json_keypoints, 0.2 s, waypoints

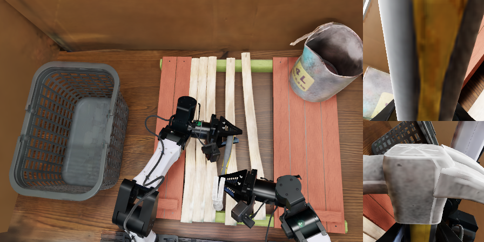R 209 3 285, 22 96 -17, 46 5 89, 25. L 357 -41 202, -12 -98 -16, -46 20 -87, 38. Camera 156 7 1128, 26 13 -96, 4 -99 -13
{"right": {"points": [183.2, -112.4, 305.4, 199.0, 1.8, 265.4, 219.7, 4.1, 305.3]}, "left": {"points": [371.5, 76.4, 221.5, 343.7, -35.3, 177.0, 370.2, -46.9, 227.4]}}

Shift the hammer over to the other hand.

{"right": {"points": [182.7, -112.8, 303.2, 202.1, 2.5, 274.4, 211.1, 3.7, 292.2]}, "left": {"points": [371.4, 76.5, 221.4, 352.3, -39.1, 193.4, 361.4, -43.1, 210.7]}}
